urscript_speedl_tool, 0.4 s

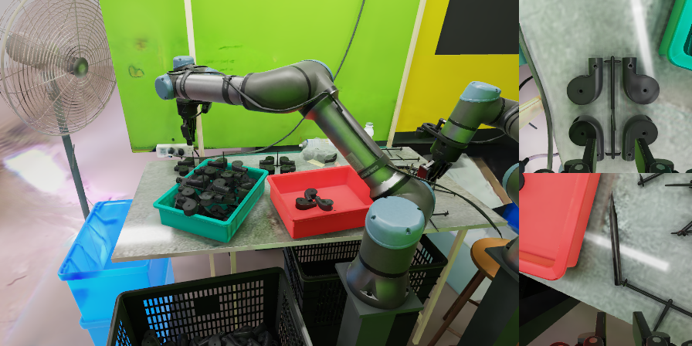R 505 505 805, -20 98 8, 85 13 52, 25. L -273 512 1155, 0 100 0, -8 0 -100, 35. Camera 644, 0 50 87, 100 -1 0

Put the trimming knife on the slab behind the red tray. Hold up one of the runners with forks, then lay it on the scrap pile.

speedl(in_tool([0.029, 0.009, 0.064, 0.02, 0.22, -0.09]), a=5) # right
rq_move(182) # right
speedl(in_tool([0.007, -0.001, 0.060, 0.00, 0.00, 0.00]), a=5) # left
rq_move(150) # left
